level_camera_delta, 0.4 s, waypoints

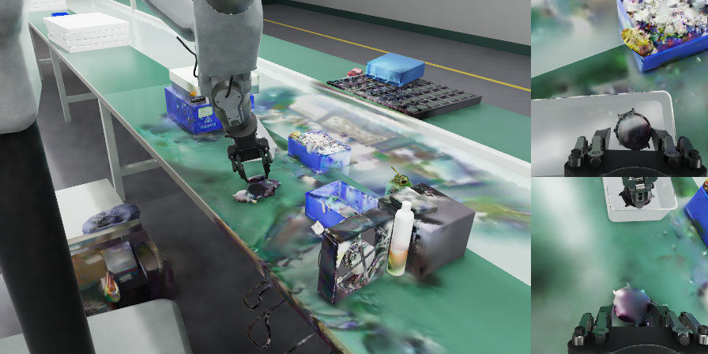R -21 510 948, 17 90 39, 97 -22 10, 46. L -25 512 1124, 32 94 6, 19 0 -98, 52. Camera 530, 0 47 88, 100 0 0

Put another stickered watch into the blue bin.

R492415498520502511487 L492422488487498495499
